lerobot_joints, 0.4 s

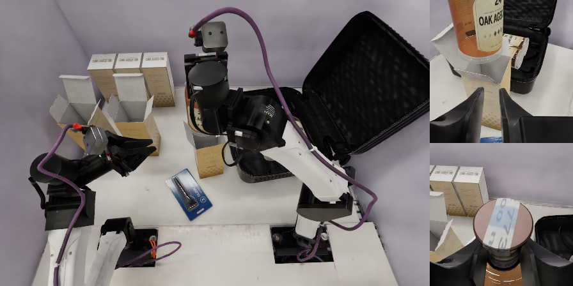R joints 65 106 140 -44 56 10, 297 30 502, 98 17 -10, 17 -99 -3, 33. L joints 5 30 45 -3 63 -10, 176 169 377, 52 -85 10, -85 -53 -1, 18. Camera -108 10 852, 52 -2 -85, -1 -100 1
{"right_j1.pos": 65.5, "right_j2.pos": 105.8, "right_j3.pos": 139.8, "right_j4.pos": -44.2, "right_j5.pos": 55.7, "right_j6.pos": 10.1, "right_grip.pos": 35, "left_j1.pos": 4.7, "left_j2.pos": 30.1, "left_j3.pos": 45.4, "left_j4.pos": -2.8, "left_j5.pos": 62.8, "left_j6.pos": -10.2, "left_grip.pos": 19}

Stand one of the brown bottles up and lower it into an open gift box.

{"right_j1.pos": 64.9, "right_j2.pos": 98.6, "right_j3.pos": 121.8, "right_j4.pos": -32.2, "right_j5.pos": 54.9, "right_j6.pos": 10.7, "right_grip.pos": 0, "left_j1.pos": 4.7, "left_j2.pos": 30.0, "left_j3.pos": 45.4, "left_j4.pos": -3.1, "left_j5.pos": 62.8, "left_j6.pos": -10.2, "left_grip.pos": 19}
